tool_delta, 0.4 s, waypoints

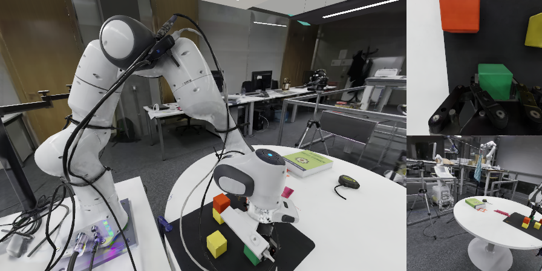R 150 537 351, -2 100 0, -54 -1 84, 50. Camera 575, -1 37 93, 100 3 0

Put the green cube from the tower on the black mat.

R496494515501499500536
